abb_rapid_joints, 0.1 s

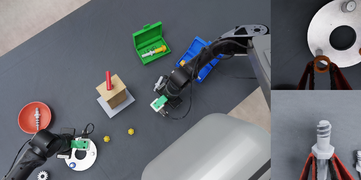R joints 14 137 -47 -28 -80 -2, 294 -165 53, -1 18 -98, 100 5 0, 13. L joints -24 135 -67 17 81 63, 399 245 74, 0 -4 -100, -72 69 -3, 24. Camera 222 61 919, 21 -17 -96, -63 -77 0
T_ROB_R: MoveAbsJ [13.9,137.2,-47.3,-28.4,-79.8,-1.6], vmax, fine, tool0;
T_ROB_R: g_MoveTo 13.3;
T_ROB_L: MoveAbsJ [-23.6,135.4,-66.7,17.4,80.8,63.4], vmax, fine, tool0;
T_ROB_L: g_MoveTo 23.6;

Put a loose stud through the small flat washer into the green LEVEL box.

T_ROB_R: MoveAbsJ [14.8,139.7,-47.4,-29.2,-68.0,0.9], vmax, fine, tool0;
T_ROB_R: g_MoveTo 0.0;
T_ROB_L: MoveAbsJ [-28.4,130.9,-56.8,12.2,78.3,72.4], vmax, fine, tool0;
T_ROB_L: g_MoveTo 10.3;
